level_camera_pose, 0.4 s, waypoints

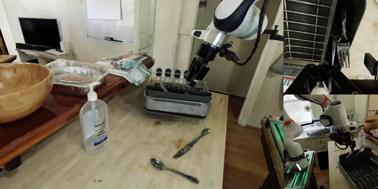R 219 272 654, -33 95 0, -2 -1 -100, 56. Camera 480, 1 46 89, 100 -3 0
R555568413467595500498499400056

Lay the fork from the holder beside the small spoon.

R550575414465594500499500400056
